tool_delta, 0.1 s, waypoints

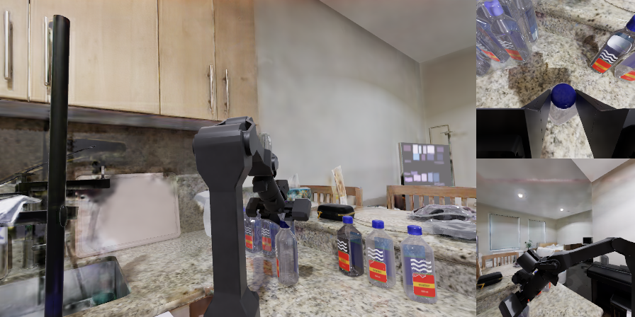R 132 167 706, 37 73 57, 84 -1 -54, 27. Camera 344, 0 -5 100, 100 4 0

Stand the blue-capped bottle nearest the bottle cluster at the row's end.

R512500487500499500491
